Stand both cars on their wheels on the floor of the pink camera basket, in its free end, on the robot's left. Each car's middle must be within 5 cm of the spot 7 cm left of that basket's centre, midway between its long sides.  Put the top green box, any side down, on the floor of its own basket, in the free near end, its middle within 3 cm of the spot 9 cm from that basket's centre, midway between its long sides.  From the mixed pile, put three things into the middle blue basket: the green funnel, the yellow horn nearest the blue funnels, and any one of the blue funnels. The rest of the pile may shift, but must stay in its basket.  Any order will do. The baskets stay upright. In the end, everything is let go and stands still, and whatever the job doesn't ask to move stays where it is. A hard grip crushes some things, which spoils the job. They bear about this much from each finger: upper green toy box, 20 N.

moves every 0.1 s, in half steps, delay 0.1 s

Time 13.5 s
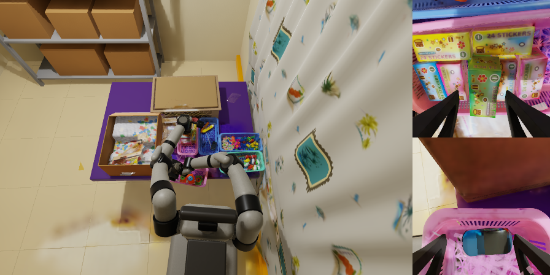C562 R445821368442581509517501599075e531721341 L471819437498600505491505400052e450743349

R589444488500496478500 L504518498
R613454478500496472500 L502508500
R625458475500494470500 L502504500
R626460469498492468500
R628460469498494468500
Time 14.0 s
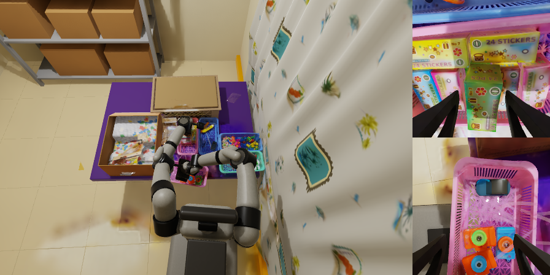C562 R469809360460592504510499600075e539700336 L471821437498600505491505401052e452744349

R624456469500494470500
R624456467498494470500
R620458469498494470500
R614458470500494472500e538442445
R585468478501496480500e535462459
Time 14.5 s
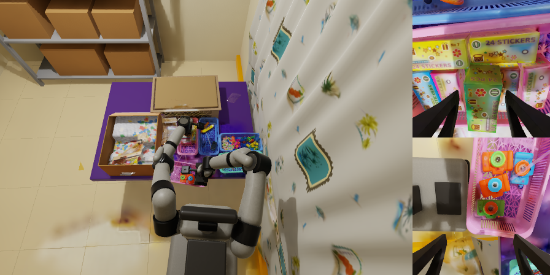C562 R498800350485599500503500600075e546683325 L471821437498600505491505401052e452744349

R557478486499498486500
R530488496499500492500
R514494497
R506498500
R506498500
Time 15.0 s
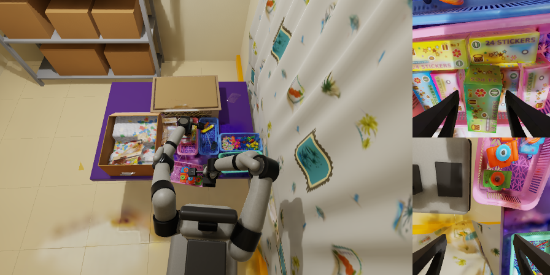C562 R504797349491600500502500600075e549678321 L471821437498600505491505401052e452744349

R506498500
R506498500
R504498500
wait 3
L500500500500500500495
L500500500500500500495
L500500500500500500495
L500500500500500500495
